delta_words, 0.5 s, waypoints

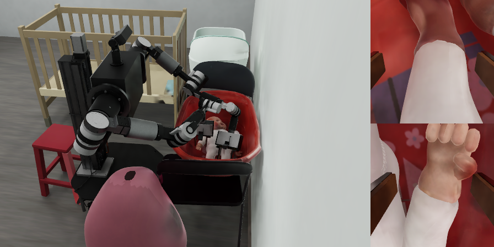R 93 1226 1573, 0 100 3, -99 0 12, 57. L 220 1239 1432, -25 71 -66, -86 14 49, 68. Camera 1291, 0 56 83, 100 0 0

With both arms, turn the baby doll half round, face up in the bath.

R left 3 up 50 near 6 tipaway 0 open 1 L up 50 away 4 close 1
